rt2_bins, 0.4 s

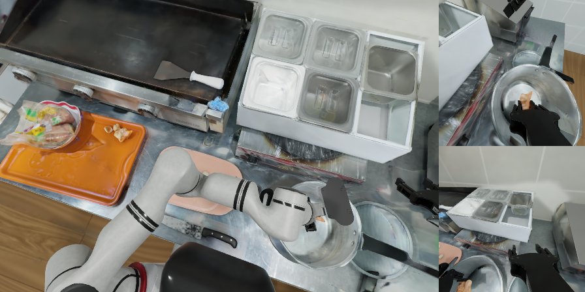R 414 -402 314, 71 21 -67, 29 -96 1, 61. L 288 -213 177, 19 -41 -89, -92 -40 -1, 29. Camera 146 20 901, 34 11 -93, 31 -95 0

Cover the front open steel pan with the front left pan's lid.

0 126 125 127 128 128 128 0 130 117 118 123 127 127 165
